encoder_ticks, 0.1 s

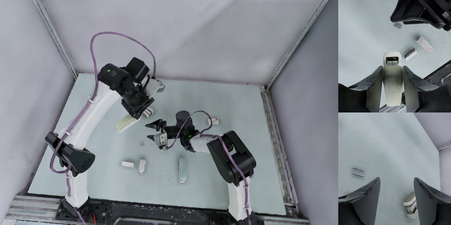R joints 34 119 61 37 -60 -68, 343 79 103, -8 98 -19, 64 19 75, 50. L joints -30 115 133 -91 3 18, 337 115 263, 24 -21 -95, -74 -67 -4, 28. Camera -84 -28 938, 54 2 -84, 7 -100 2
2432,3406,2739,2471,1370,1280,50,1708,3354,3562,1015,2085,2253,28

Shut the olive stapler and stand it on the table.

2427,3436,2789,2381,1323,1418,50,1669,3327,3491,1010,2110,2400,18
